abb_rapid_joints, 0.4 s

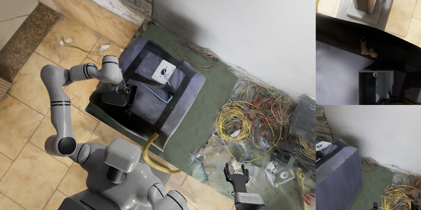R joints -25 80 -21 -102 -70 -103 141, 239 -413 478, 75 33 -57, 40 -92 -1, 62. L joints -74 -63 117 88 81 107 -74, 317 185 406, 0 0 -100, -25 97 0, 2. Camera 124 -112 1520, 19 11 -98, 46 -89 -1
T_ROB_R: MoveAbsJ [-25.2,80.4,-20.6,-101.7,-70.4,-102.7,141.4], vmax, fine, tool0;
T_ROB_R: g_MoveTo 62.0;
T_ROB_L: MoveAbsJ [-74.2,-62.6,117.3,87.8,81.4,106.7,-73.9], vmax, fine, tool0;
T_ROB_L: g_MoveTo 2.4;

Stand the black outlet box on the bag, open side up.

T_ROB_R: MoveAbsJ [-21.1,78.7,-21.1,-105.8,-73.1,-103.6,125.3], vmax, fine, tool0;
T_ROB_R: g_MoveTo 24.3;
T_ROB_L: MoveAbsJ [-76.1,-61.4,116.8,88.0,79.8,108.0,-81.9], vmax, fine, tool0;
T_ROB_L: g_MoveTo 0.0;
